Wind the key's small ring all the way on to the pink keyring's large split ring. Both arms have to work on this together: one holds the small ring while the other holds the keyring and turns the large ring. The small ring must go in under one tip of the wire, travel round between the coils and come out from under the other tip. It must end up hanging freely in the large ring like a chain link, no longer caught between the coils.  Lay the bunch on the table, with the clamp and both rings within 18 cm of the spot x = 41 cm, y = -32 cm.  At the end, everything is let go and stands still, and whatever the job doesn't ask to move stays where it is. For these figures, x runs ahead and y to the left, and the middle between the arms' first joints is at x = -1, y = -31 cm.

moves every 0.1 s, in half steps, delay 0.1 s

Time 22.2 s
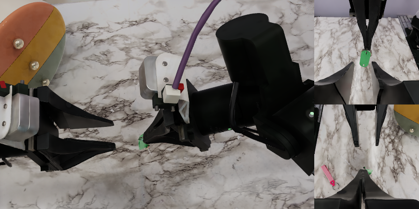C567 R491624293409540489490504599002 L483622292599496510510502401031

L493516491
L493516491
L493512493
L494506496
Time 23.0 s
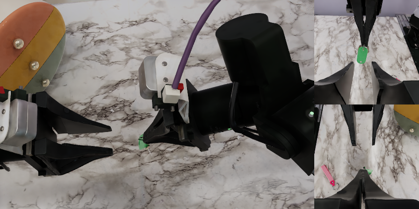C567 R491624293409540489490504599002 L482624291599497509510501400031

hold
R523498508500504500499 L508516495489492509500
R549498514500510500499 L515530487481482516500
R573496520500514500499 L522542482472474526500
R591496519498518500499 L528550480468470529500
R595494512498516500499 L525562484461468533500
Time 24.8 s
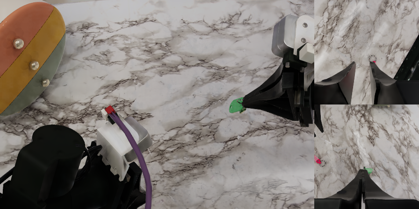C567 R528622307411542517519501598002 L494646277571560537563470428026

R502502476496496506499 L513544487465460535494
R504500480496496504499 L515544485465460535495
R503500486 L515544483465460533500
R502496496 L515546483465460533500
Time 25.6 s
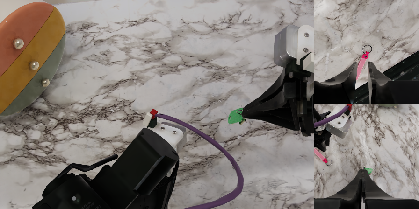C567 R528622303409540512515504599002 L501659271537589528589475461020

R502500504 L517556469467462537500
R502500504 L517556469469464536500
L515550469471466532500
L510542473476472528500
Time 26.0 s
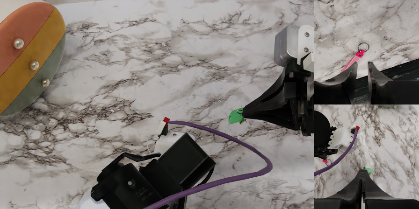C567 R528622303409540513516504599002 L505668267520596517596484478020

L503526482484478523500
L503522484488482519500
L503520484491486517500
L505520484491488517500
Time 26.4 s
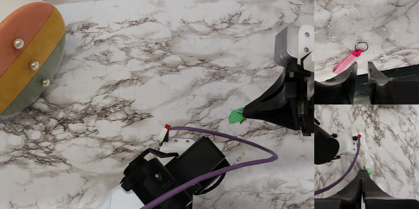C567 R528622303409540513516504599002 L507672265511599510599490489020

L507522487491488517500
L505520486491490517500
L505520486491490517500
L505520486491490517500
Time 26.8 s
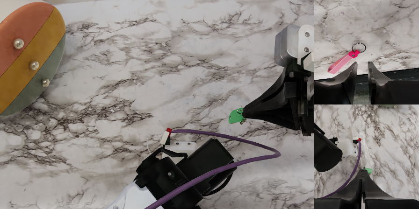C567 R528622303409540513516504599002 L508675264507600507600493494020

L503516486491492515500
L501510488493494513500
L497506490495498510500
L499502490497498508500
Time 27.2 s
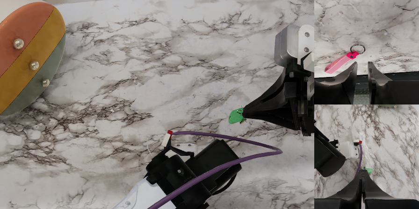C567 R528622303409540513516504599002 L509677263504600504600497497020

L499504492497500508500
L499504492497500508500
L499504492497500508500
L498504496498500506500
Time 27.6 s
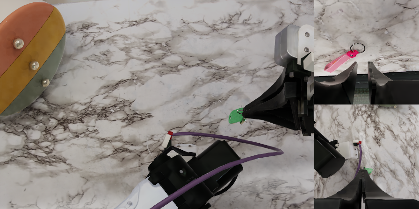C567 R528622303409540513516504599002 L509676263502600503600498497020

L496502498
L496500502
hold
hold
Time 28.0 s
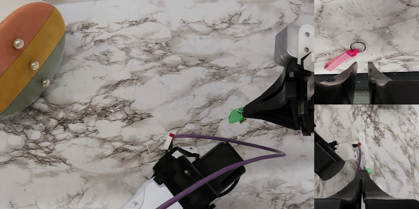C567 R528622303409540513516504599002 L509677262500600502600500497020

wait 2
L502506502
L502512502
L502514502
L504520502
L502524500
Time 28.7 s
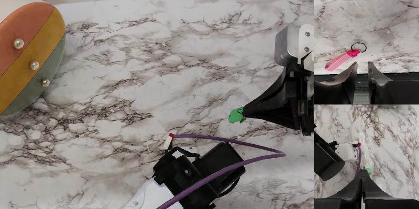C567 R528622303409540513516504599002 L509677262499600502600501497020

L502524500
L500528498
L498532496
L496532494
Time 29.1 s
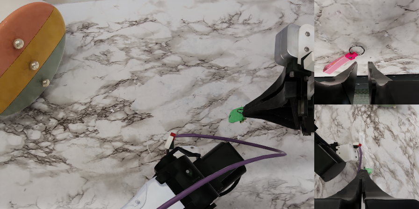C567 R528622304409540513516504599002 L510679263500600503600500497020

L496534494
L496534494
L496532494
L496530494
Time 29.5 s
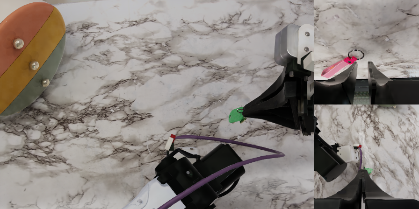C567 R528622304409540513516504599002 L510681263500600502600500498020

L496528494
L496528494
L495528492
L495528492
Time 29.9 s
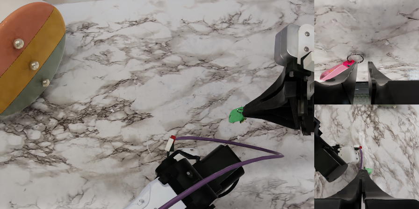C567 R528622304409540513516504599002 L510683263500600503600500498020

L495526492
L495524492
L495524492
L493524491
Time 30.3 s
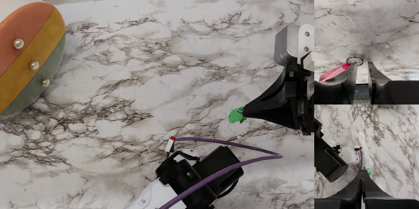C567 R528622304409540513516504599002 L510684263500600503600500498020

L495524492
L495524492
L495524492
L493524491
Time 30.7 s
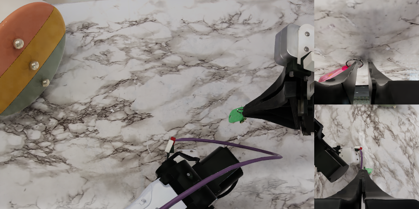C567 R528622304409540513516504599002 L510685263500600503600500498020

L493524491
L493522491
L493520491
L493518491
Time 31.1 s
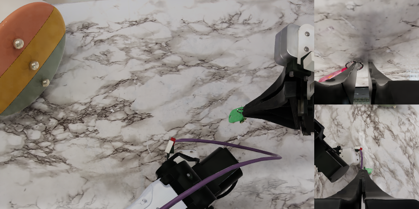C567 R528622304409540513516504599002 L510686263501600503600500498020

L493518491
L493516491
L500500500500500500500
hold
L500498500
L500496500
L500494500
L500492502
L502490502
L502488502
L502486502
L502488502
L502488502500500500480
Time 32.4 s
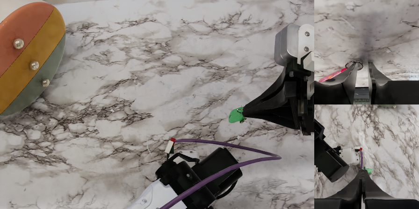C567 R528622304409540513516504599002 L510687263501600503600499498019

L502488502500500500480
L502488502500500498489
L502488502
L504490504
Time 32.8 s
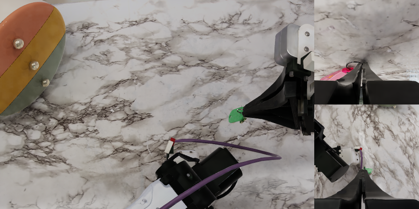C567 R528622304409540513516504599002 L510686263500600502600500498003

L504490502
L504490502
L502492500
L500494500
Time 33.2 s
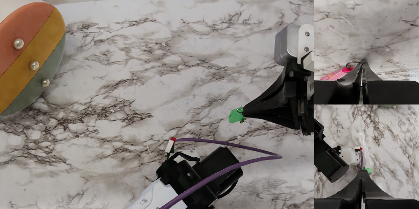C567 R528622304409540513516504599002 L510686263500600503600500498003

L502494500
L502494500
L502494500
L502494500
L502494500
L502494500
L502494500
L502496500
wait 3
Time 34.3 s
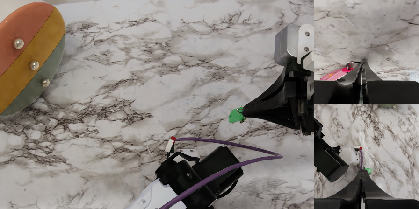C567 R528622304409540513516504599002 L510685263501600503600499498003

hold
L498472506507506491497
L495442514514512479497
L493442511516512477497
L489434517518516471497
L488442525521518470497
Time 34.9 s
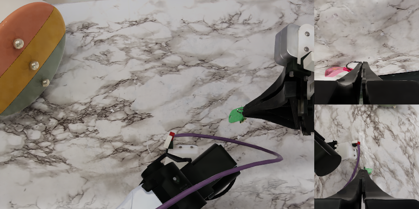C567 R528622304409540513516504599002 L510675264510599509599490493003

L484448529521520468497
L483446533523522464497
L487448537525524460497
L489454537527526458497
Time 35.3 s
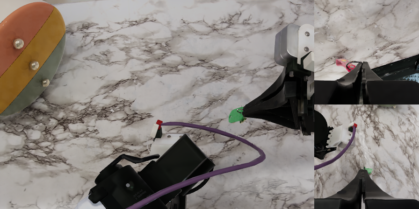C567 R528622304409540513516504599002 L506664267527595517596476485003

L491460539527528458497
L493462540530528456497
L497460542530530454497
L497458542532530454497
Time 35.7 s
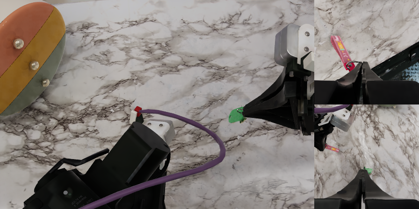C567 R528622304409540513516504599002 L502656271546585525588460473003

L499456542532530454497
L499456542532532452497
L499456540532532452497
L499456538534532453497
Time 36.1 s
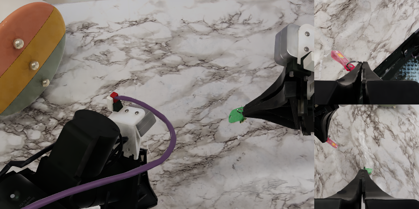C567 R528622304409540513516504599002 L498648276565571529575448459003

R477500492500494494499 L499454536534532451497
R453502484499488488499 L499450534536534451497
R434502479499484482499 L497446534536534451497
R422506468498480478499 L495444534538534451497
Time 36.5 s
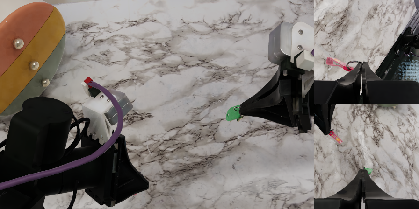C567 R525622304410542511513502599002 L495642281580552530559440446003

R427512466496480476499 L494442530538534449497
R432514468494482473499 L492442529538534449497
R438516471494484473499 L496446524536534453497
R446518472496486476499 L500456520531532458497
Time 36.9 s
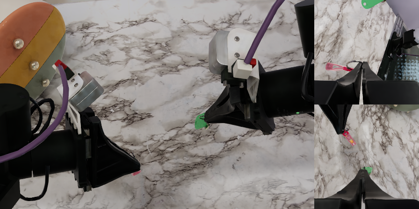C567 R512621300414550501502502600002 L491633286592529527539439432003

R458516473498488478499 L505472516525528466497
R478514478497492484499 L505492508514520475497
R481510482499494486499 L509500507510516481497
R483510483499494488499 L514504505507514483497
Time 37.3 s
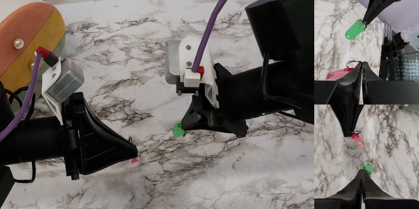C567 R505622298418557495496503600002 L491626289597511520523444421003

R479508482499492490499 L515508507505512484497
R480508480499490490499 L516514505503510486497
R481508482499492490499 L516516503503510488497
R481506482499492490499 L516514503503510488497
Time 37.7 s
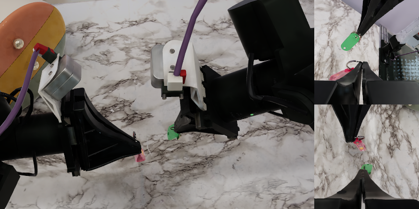C567 R502623297421560493494504600002 L492624289598503517516446417003

R481506482501492492499 L516516503503510488497
R485506483501492492499 L514520501501508492497
R493506485500494494499 L512524501498506494497
R497506488500496496499 L508524501498504496497
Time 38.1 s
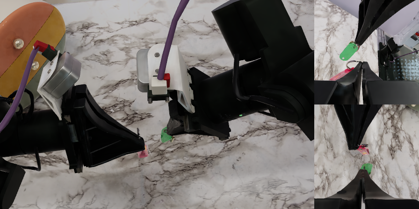C567 R500623296422562491492504600002 L494622290599498515512448415003

R499504490 L506528500
R497504490 L506532500494504500497
R497504490 L506534500494504502497
R499504490 L506530500494504502497
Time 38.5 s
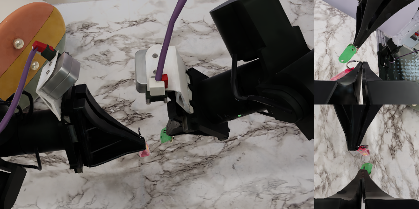C567 R500623295423563491492504600002 L494622290599497514510449415003

R499504492 L504518500
R500504494 L502504500
R502502496 L500498500
R502502496
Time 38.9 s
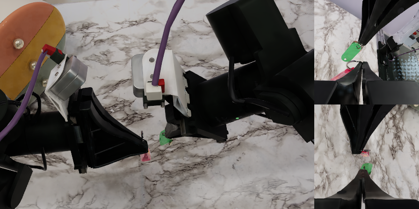C567 R499624295423563490490503599002 L495626290599498512509447416003

hold
hold
hold
R492500497494500498499 L498500500500500494497
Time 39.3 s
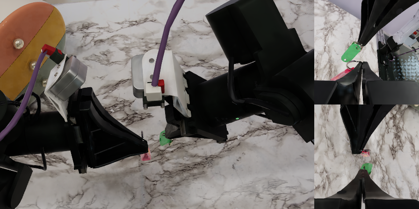C567 R499624295423564490490504599002 L495625290599497512509447416003

R484498497490500497499 L498500500501502490497
R482496497490500499499 L498500500499504488497
R478494502488500499499 L498496502501502492497
R480494502486502499499 L498490502
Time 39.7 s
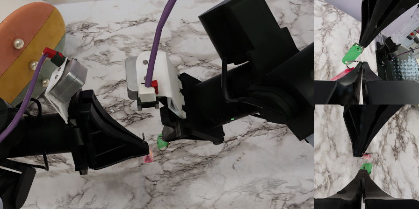C567 R498624294425564488489506599002 L495627289599494511506446416003

R476490502486502501499 L498488500
R478492498488502501499 L496492502
R482494497490502501499 L496494504
R482492497492500503499 L496496502
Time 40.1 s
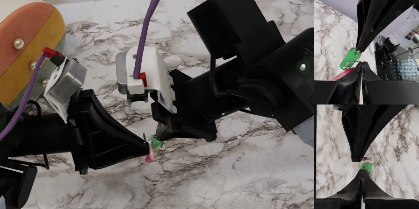C567 R496624294425565486490510599002 L495626289599492510504447415003

R486492499494500504499 L498498502
R488492501494500504499 L498498502
R488492501494502504499 L498498502
R488492501496502504499
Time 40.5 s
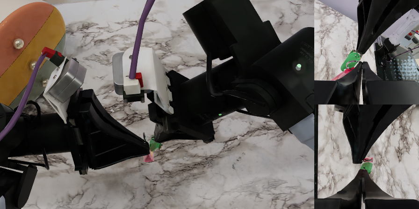C567 R495624293426565485490511599002 L495626289599492510504447415003

R488492501496500504499
R490492501
R492494503
hold
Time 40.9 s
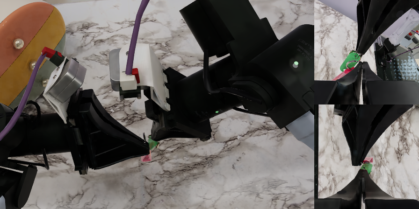C567 R494623294425565485490512599002 L495626289599492510504447415003

hold
hold
hold
hold
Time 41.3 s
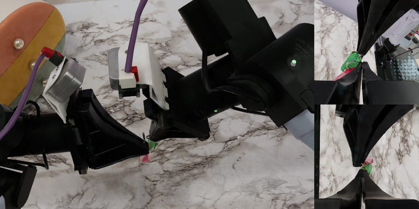C567 R494623294425564484490513599002 L495626289599492510504447415003

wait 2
R502500498
R504500498 L500498500
R502500498
R500500498
R498500498 L500500500512500501497
L500500498524500502497
R496500498 L500500496538500503497
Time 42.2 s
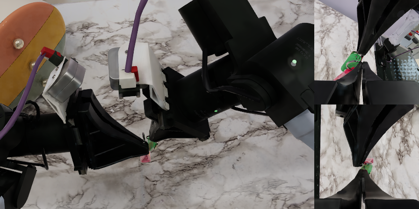C567 R494623293425564483489513599002 L495626289599492510504448415003

R494500498 L500502496546500504497
R492500497 L502504496550500506497
R492500497 L504508496552502506497
R494500500 L504510494556502507497
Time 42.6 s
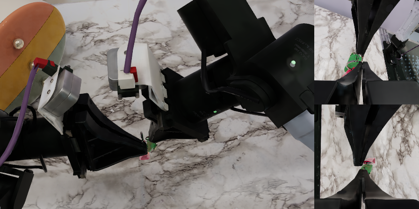C567 R493623293425564483489514598002 L494626289599492509506465407003

R496500502 L504512494558502507497
R496500502 L504512494560502507497
R496500502 L506510495562502507497
R498500504 L508508495564502507497
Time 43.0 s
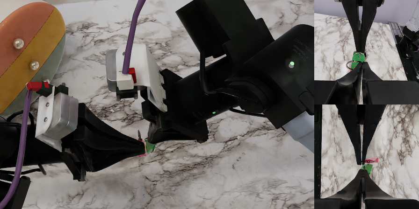C567 R493623293425564483489514598002 L493628289599493508508489401003

R498500504 L510510495564504507497
R500500506 L510510495562504507497
R502500504 L510512497562504507497
R502500504 L510514495561500509497
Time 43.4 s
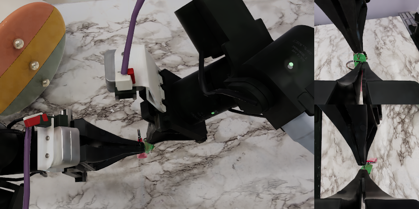C567 R493623293425563483489514598002 L493629289600494506507518402003

R502500502 L510512495561498509497
R504502502 L510512497561496509497
R506500502 L508512503561492509497
R508502503 L507514507559490509497
